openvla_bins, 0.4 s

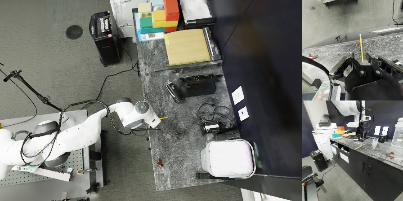R 1 132 1361, 14 29 95, 2 -96 29, 45. Camera 1427, 0 -30 -95

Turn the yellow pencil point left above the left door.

127 119 131 129 122 114 135
